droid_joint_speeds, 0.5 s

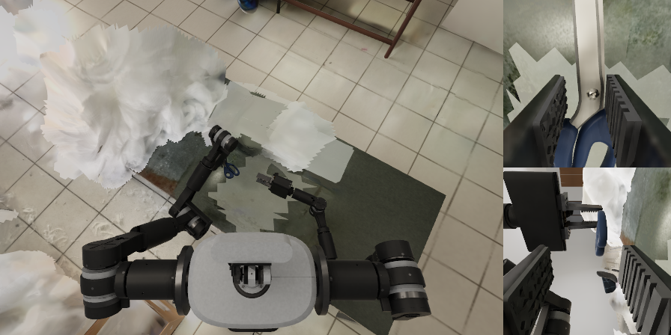R joints -102 90 82 -97 91 58 -6, 436 -32 185, 42 91 1, 1 0 -100, 41. L joints -117 -113 125 -87 3 122 -95, 517 138 171, 1 0 -100, 82 -57 0, 24. Camera -30 -4 1414, 39 1 -92, 0 -100 -1

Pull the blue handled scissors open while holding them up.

[0.00, 0.00, 0.00, 0.00, 0.00, 0.00, 0.00, 0.48, -0.03, -0.01, 0.29, -0.02, -0.22, 0.05, -0.74, 1.00]
